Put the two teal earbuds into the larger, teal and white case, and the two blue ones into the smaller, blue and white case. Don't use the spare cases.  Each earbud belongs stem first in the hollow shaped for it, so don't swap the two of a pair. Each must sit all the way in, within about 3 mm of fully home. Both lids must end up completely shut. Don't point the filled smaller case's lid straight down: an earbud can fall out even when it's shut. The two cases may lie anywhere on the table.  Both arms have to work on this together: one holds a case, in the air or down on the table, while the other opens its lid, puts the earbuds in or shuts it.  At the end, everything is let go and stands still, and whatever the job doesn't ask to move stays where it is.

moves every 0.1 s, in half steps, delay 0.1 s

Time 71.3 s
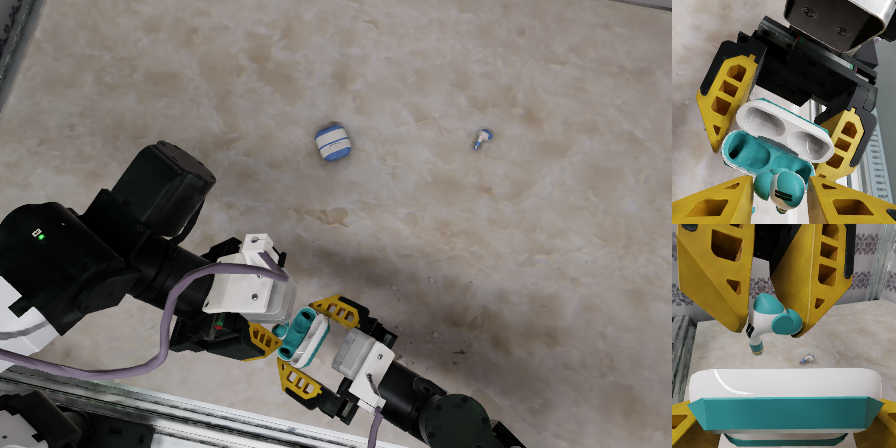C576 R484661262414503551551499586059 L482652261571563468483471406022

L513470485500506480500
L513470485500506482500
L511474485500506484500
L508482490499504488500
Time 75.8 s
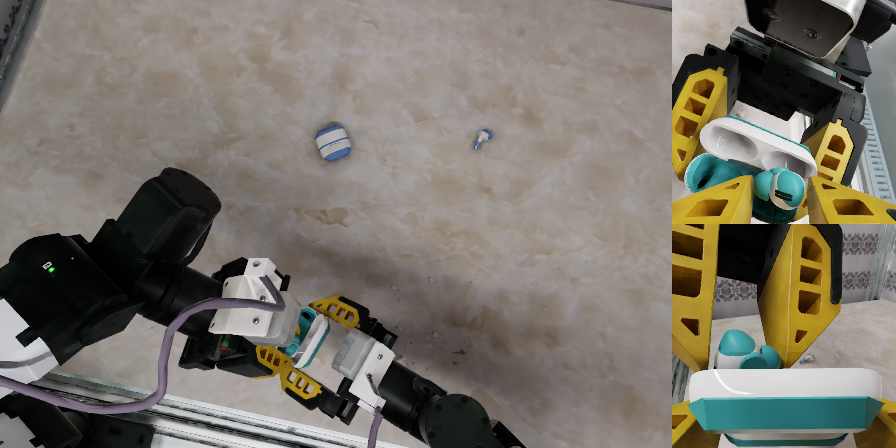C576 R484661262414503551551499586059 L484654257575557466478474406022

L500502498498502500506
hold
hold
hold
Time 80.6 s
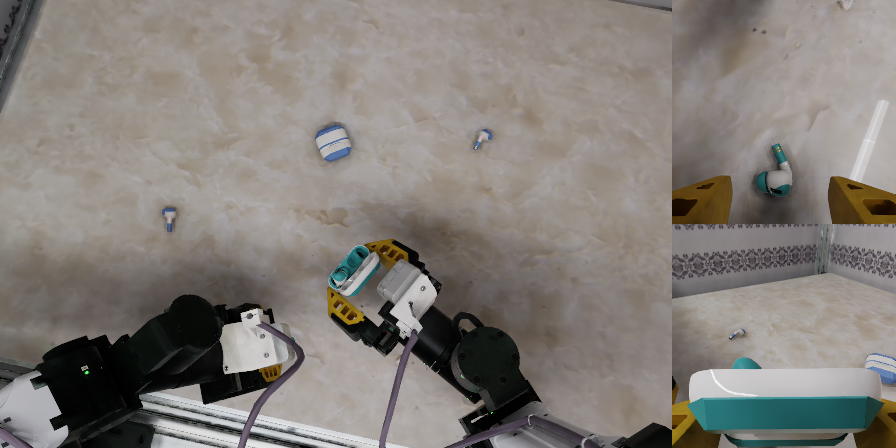C576 R498670281424512565565500576059 L476689260566574515524498403043

L506490507503496495500
L502494502
hold
hold
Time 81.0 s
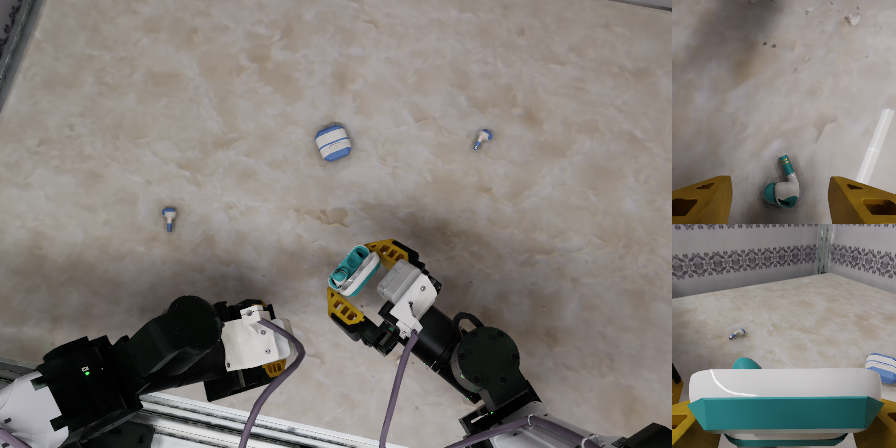C576 R498670281424512565565500576059 L477688261567572518526499404043

hold
hold
hold
hold
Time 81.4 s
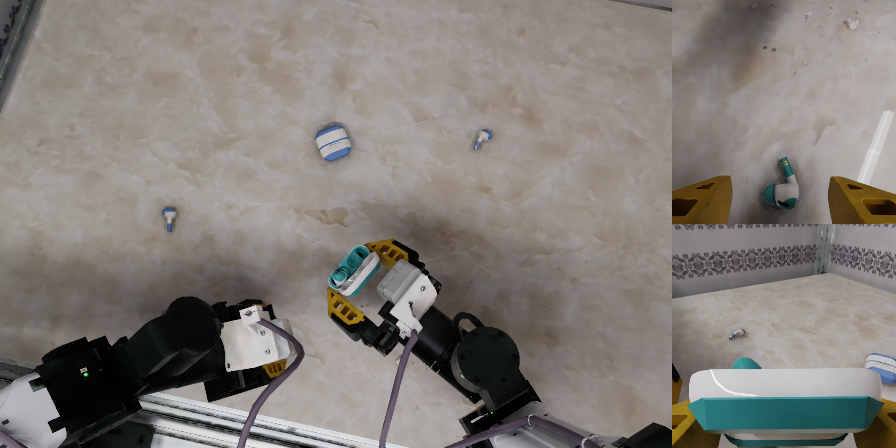C576 R498670281424512565565500576059 L477688261567572518526500404043

L498504498
L498508498
L498514500
L500516502
L503520503
L501524504
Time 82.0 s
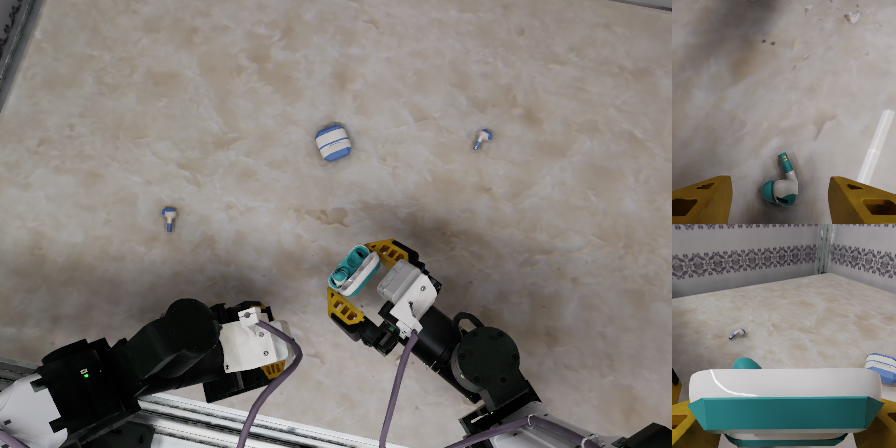C576 R498670281424512565565500576059 L477689261567572518526499404043

L501524504
L503520503
L503516505
L505514505
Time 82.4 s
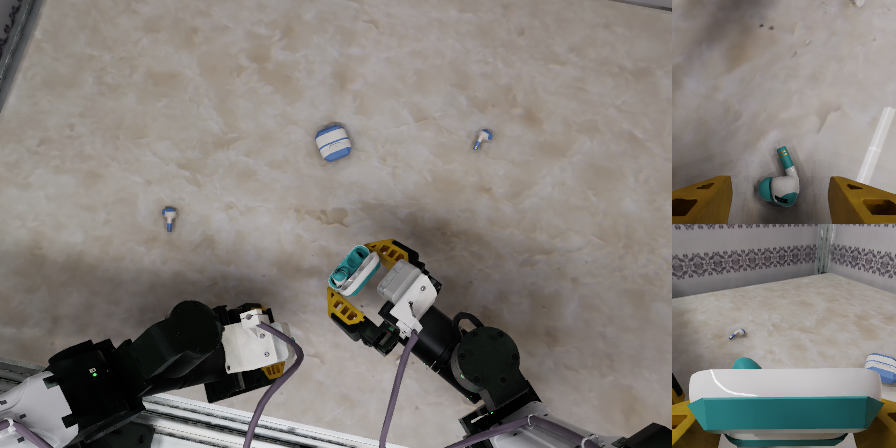C576 R498670281424512565565500576059 L476693260567572518526499404043

L503514505
L503514503
L501514504
L501514504
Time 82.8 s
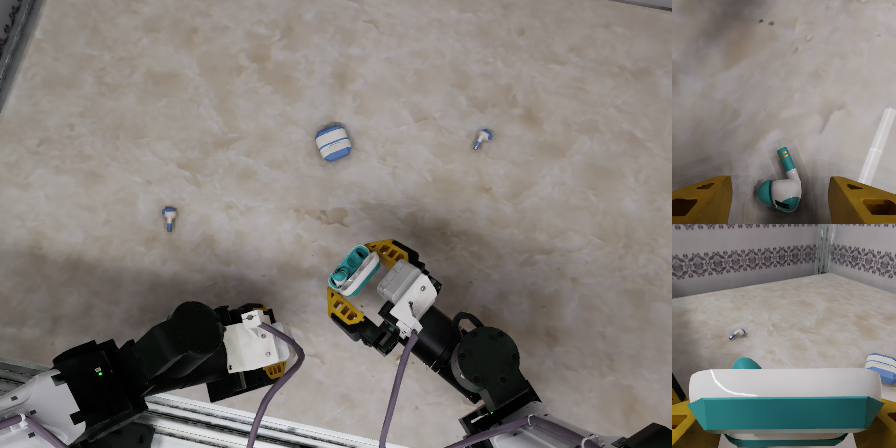C576 R498670281424512565565500576059 L476694261567572518526500404043

L501516504
L501516504
L501516504
L501514504
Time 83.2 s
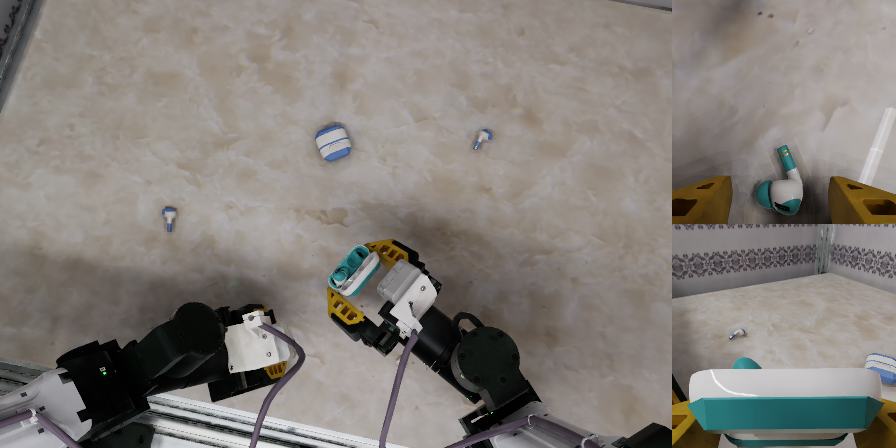C576 R498670281424512565565500576059 L476696261567572518526500403043

L501512504
L501510504
L501508504
L500508502
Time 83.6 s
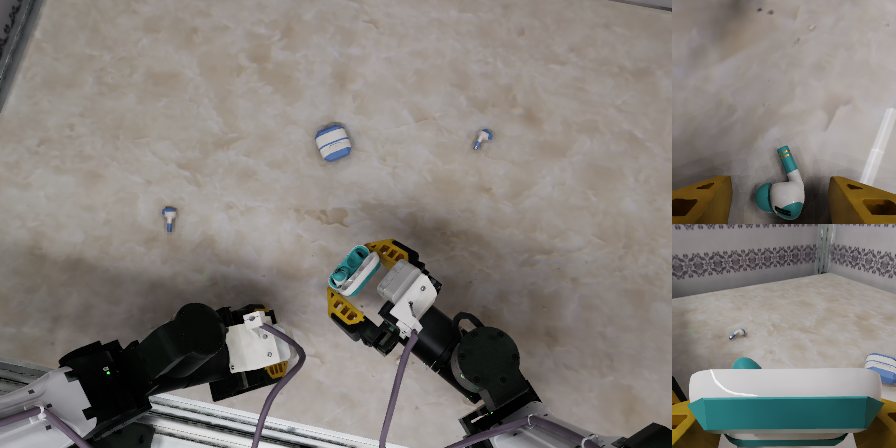C576 R498670281424512565565500576059 L477697261567572518526500403043

L498508502
L498508500
L498508500
L498504500
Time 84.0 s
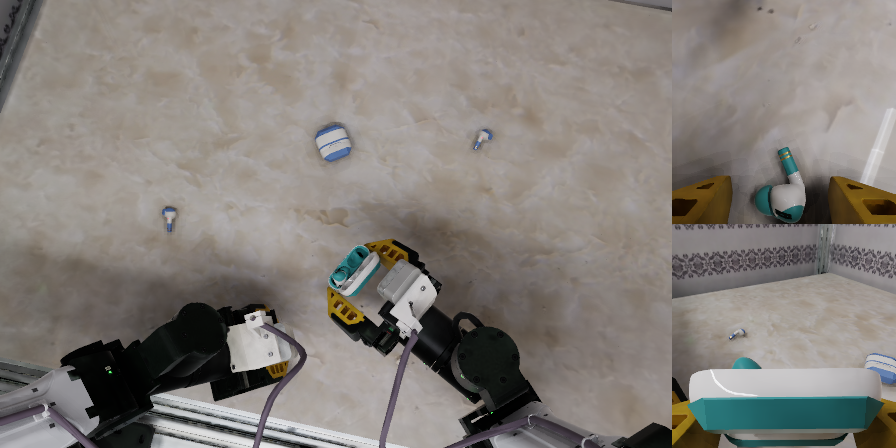C576 R498670281424512565565500576059 L477698261567572518526500403043

L498504500
L496504499
L498504498
L498504498
L498504498
L497504497
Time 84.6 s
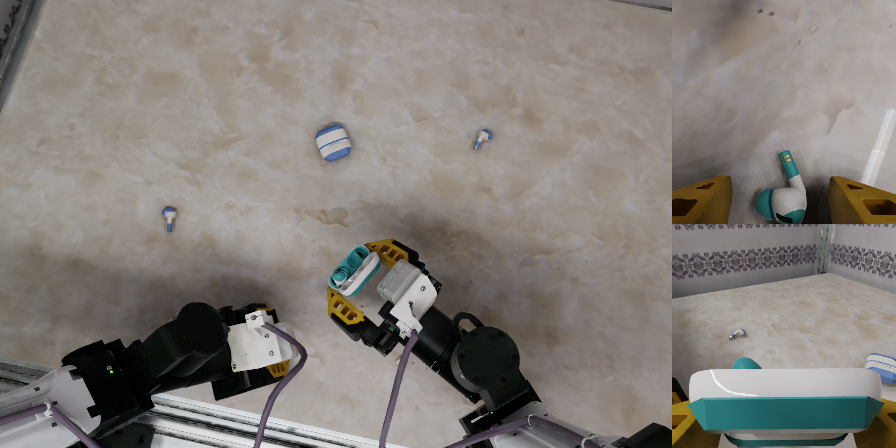C576 R498670281424512565565500576059 L477698261568571518526500403043

L497504497
L497504497
L496504499
L496504499498500502495
L498504498500500502495
L497504497498500502494
L497504497498500502494
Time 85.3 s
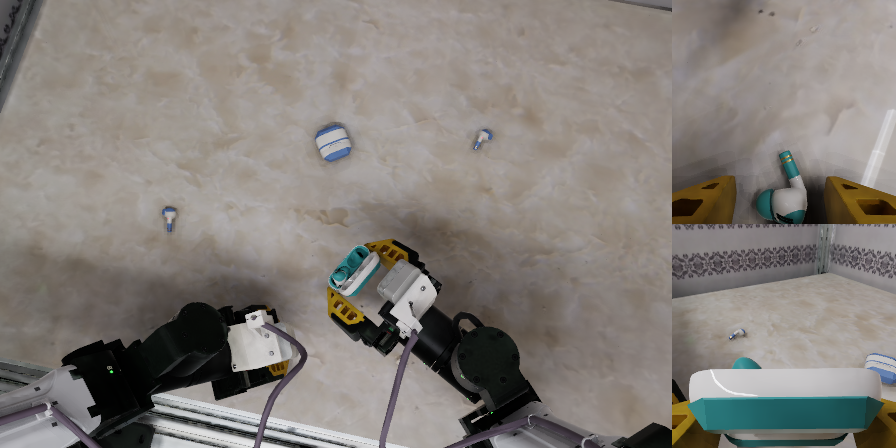C576 R498670281424512565565500576059 L477698261568571518526500404038

L496504499498500502494
L496504499498500502494
L497504497498500502494
L497504497498502502494
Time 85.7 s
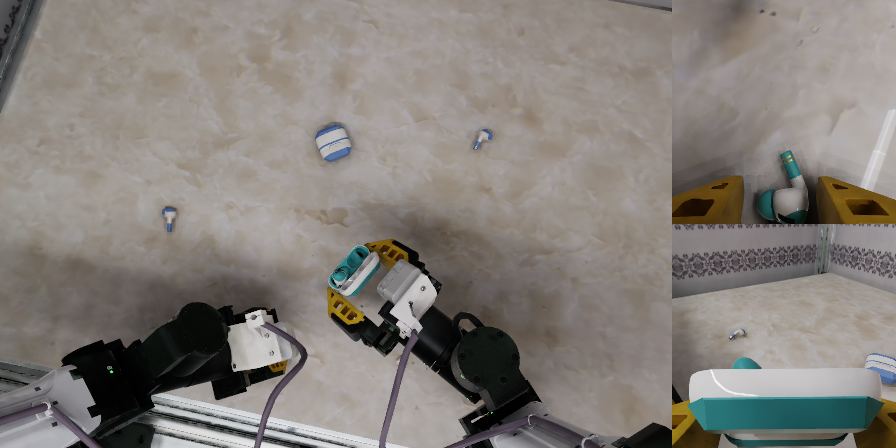C576 R498670281424512565565500576059 L477698261568571519527500404030

L497504497498500502494
L497504497498500502494
L497504497498502502494
L497504497498500500494
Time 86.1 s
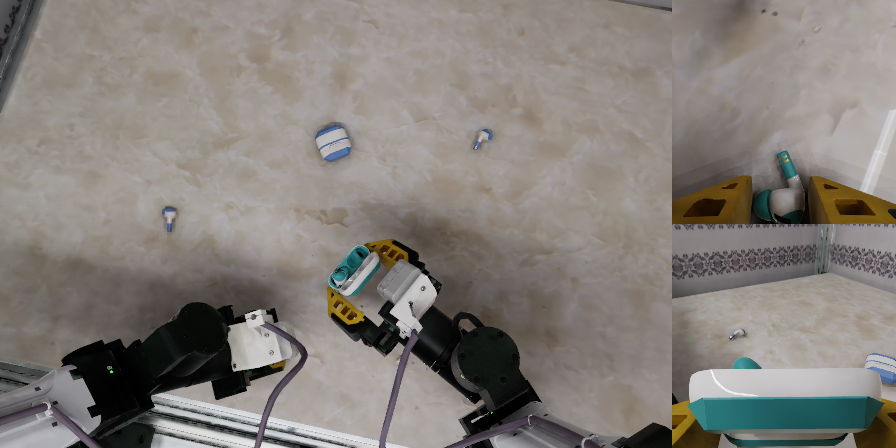C576 R498670281424512565565500576059 L477698261567571519527500404023

L497502497498500500495
L497502495498502500495
L497494497498500500507
L499486496
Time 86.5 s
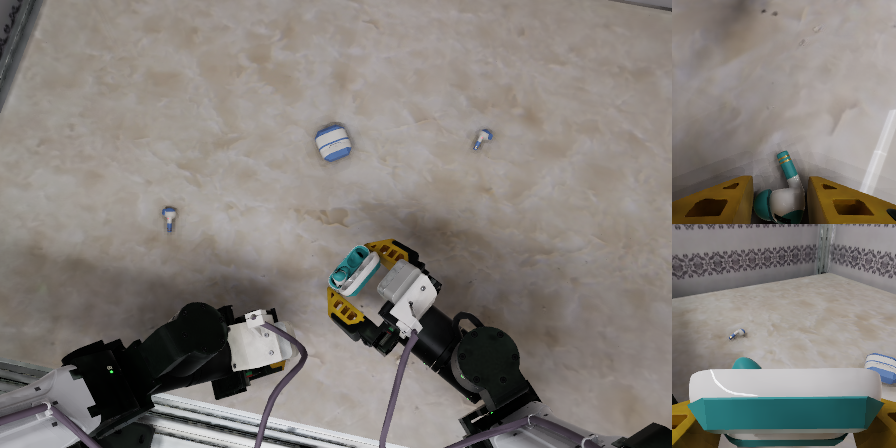C576 R498670281424512565565500576059 L477698261567571519527500404022

L502466500496498499500
L506450507491492498500
L514440515482484494500
L526430527475474489500
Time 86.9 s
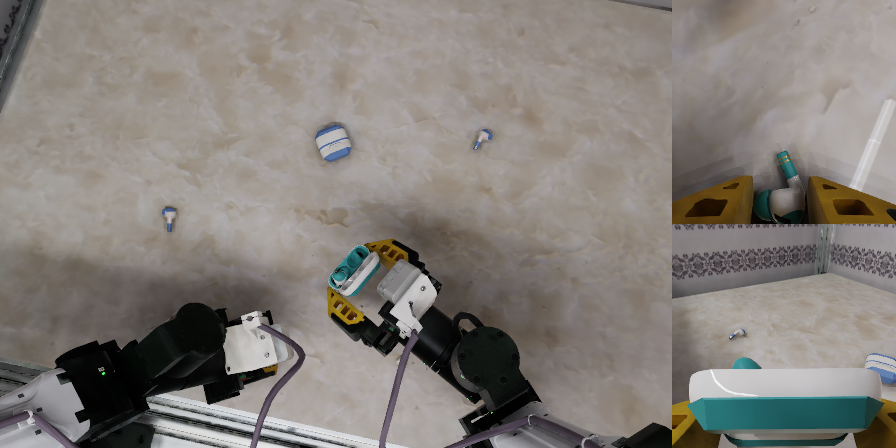C576 R498670281424512565565500576059 L474697260563576516528498404022

L530428534470466486500
L530428534466464487500
L528428535466462485500
L528428535464460485500
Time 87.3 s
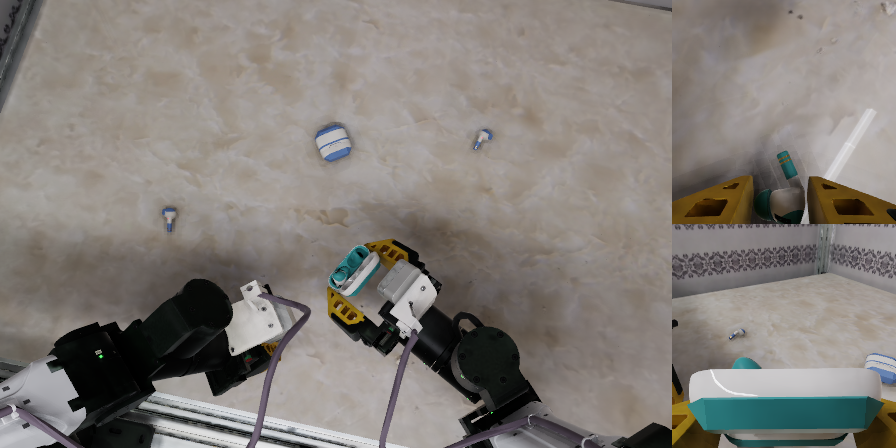C576 R498670281424512565565500576059 L475691263560579514542483411022

L528432535464458485500
L528434533462458488500
L528436533463458490500
L528436535463458490500
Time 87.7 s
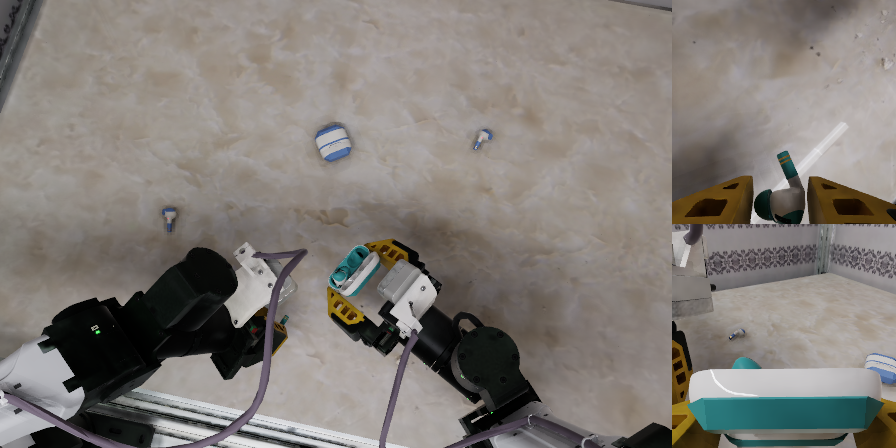C576 R498670281424512565565500576059 L477685266558581510559468426022

L528436535465458489500
L526436535465458489500
L526436535465458489500
L529436537465458489500
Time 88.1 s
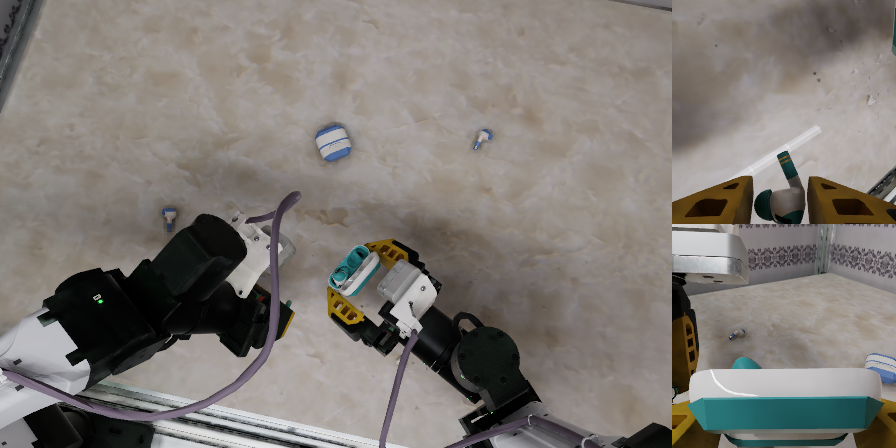C576 R498670281424512565565500576059 L478679270555583506573456447022

L528436535465458491500
L528436535463458492500
L528436535463458492500
L526438535463456492500
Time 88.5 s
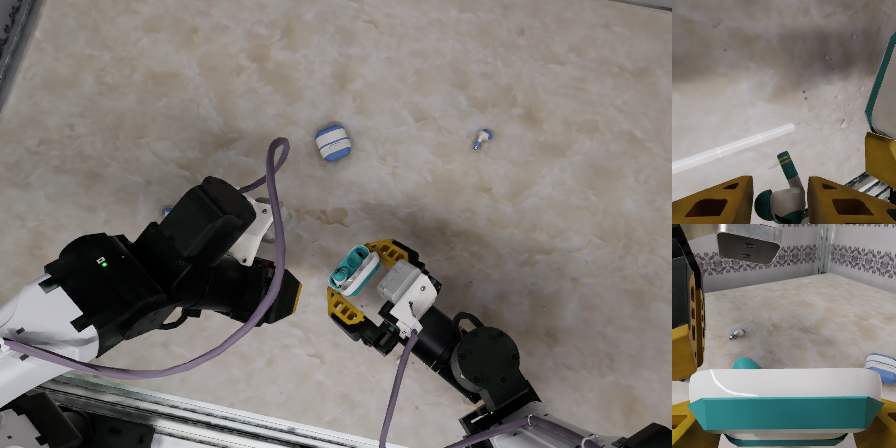C576 R498670281424512565565500576059 L481672274553585501581449472022

L527440531464458494500
L527442531464458494500
L530442532464458496500
L529444530462458496500
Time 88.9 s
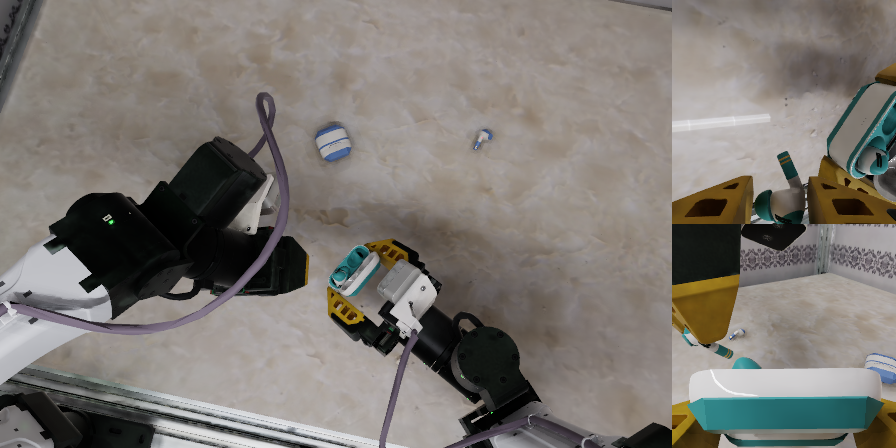C576 R498670281424512565565500576059 L483666278552585496585448499022

L533446529462458496500
L533448528463458498500
L538454524461460500500
L542456523461460500500
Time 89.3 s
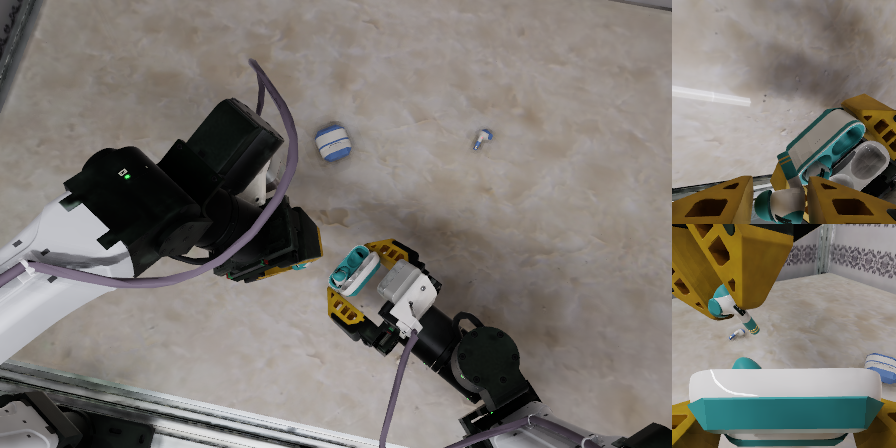C576 R498670281424512565565500576059 L488661281551585490584452525022

L547464518465466500500
L545472510471474500500
L543476507477480499500
L540478505483484498500
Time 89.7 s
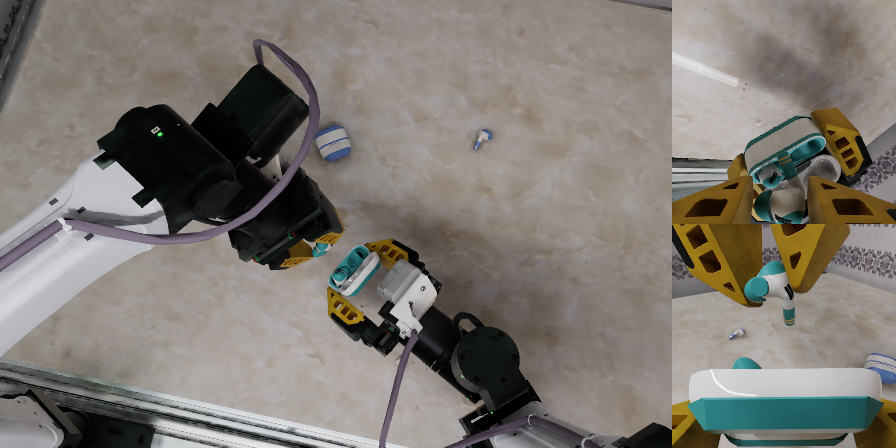C576 R498670281424512565565500576059 L493659284550585483580462546022

L535478502489490496500
L535478500492494493500
L535480502494496493500
L537480502496498493500
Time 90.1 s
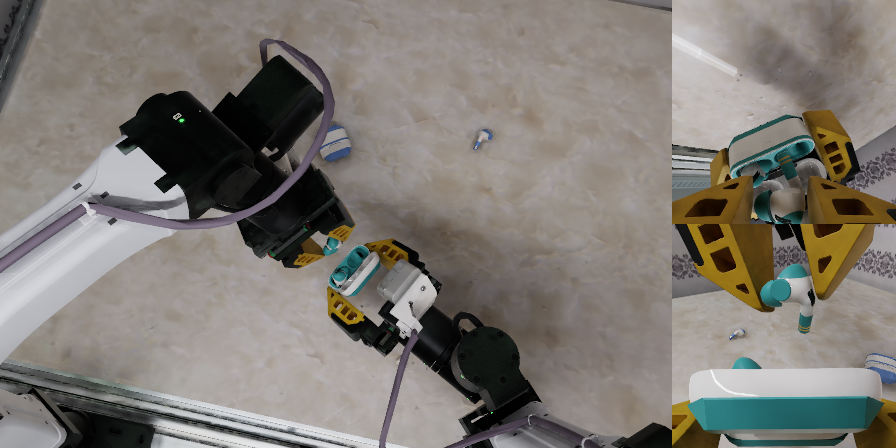C576 R498670281424512565565500576059 L495659284549585480578467553022

L539482502497498495500
L535480502499500494500
L530480504500500492500
L524480505502500491500
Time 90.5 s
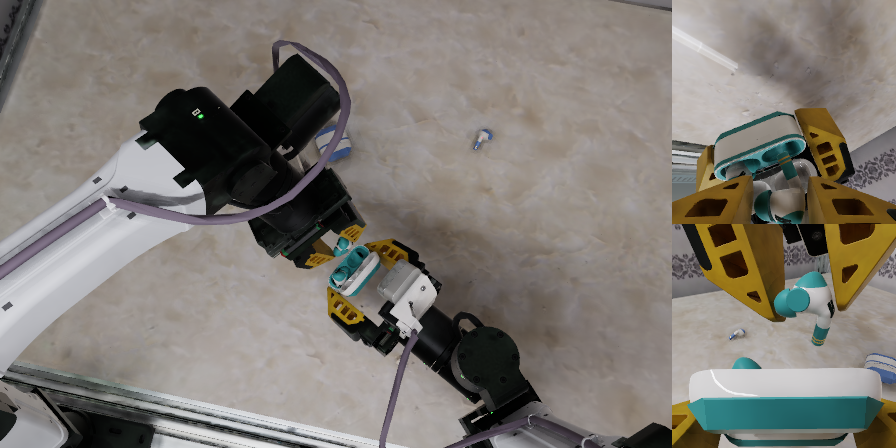C576 R498670281424512565565500576059 L498659284549584478578469554022

L521480503502500491500
L521480503502500491500
L521480503502500491500
L519484504503500493500
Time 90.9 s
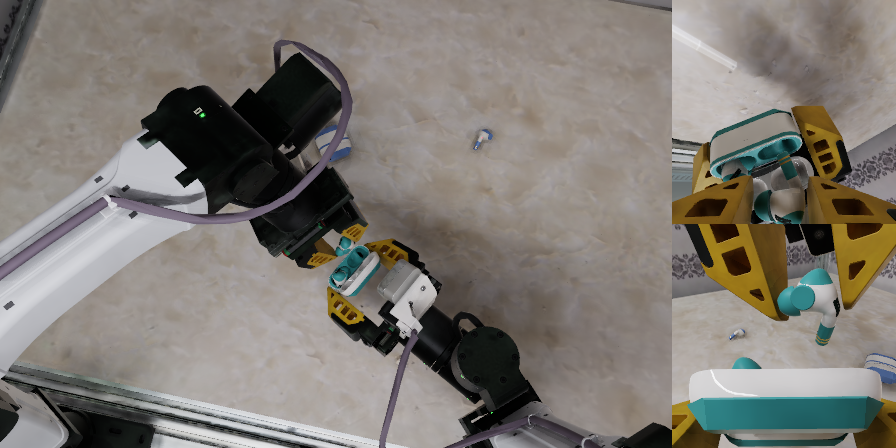C576 R498670281424512565565500576059 L499658284549584477578469554022

L513490505
L509496504
L505498505
L505498503
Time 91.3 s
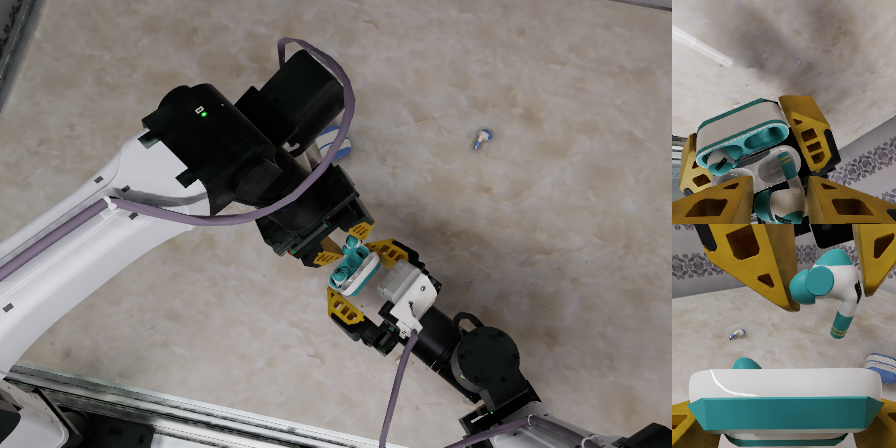C576 R498670281424512565565500576059 L500657284551583477577468554022

L503498503
hold
L503504497
L505508493
L505508493
L505514493
L503520493
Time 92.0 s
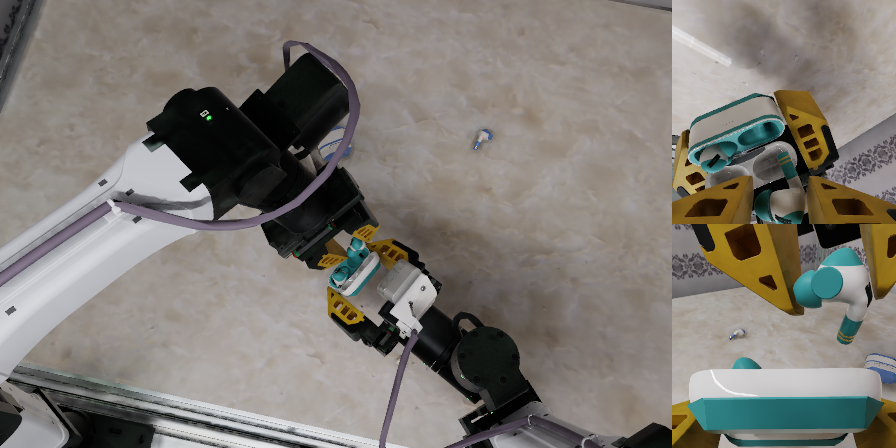C576 R498670281424512565565500576059 L502656283551583477577467554022

L501520494
L499522494
L499522496
L495520497
